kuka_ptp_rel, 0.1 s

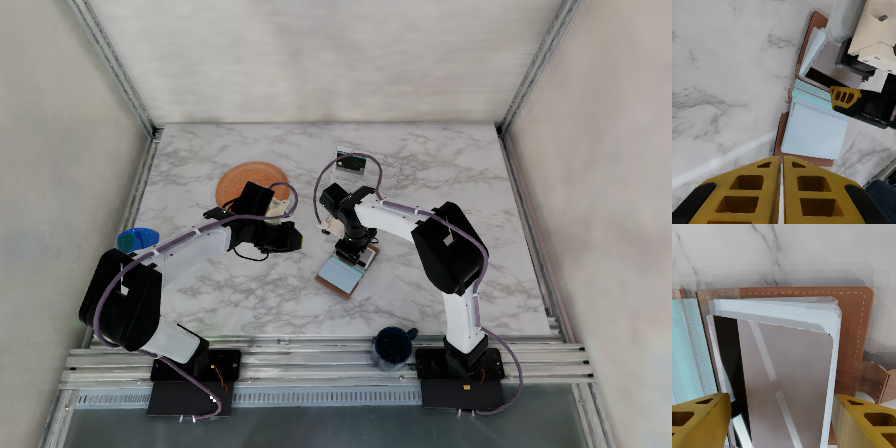R joints 42 115 80 -54 5 -17, 289 -74 23, 7 -5 -100, 83 -54 9, 50. L joints -27 86 52 -27 26 -27, 268 74 97, 17 -61 -78, -20 -79 58, 0. Camera -173 -10 954, 51 -1 -86, -1 -100 1

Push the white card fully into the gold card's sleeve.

R: PTP_REL {A1 -0.69, A2 0.46, A3 1.31, A4 -2.04, A5 -2.70, A6 -0.90}
R: GRIP(50.5)
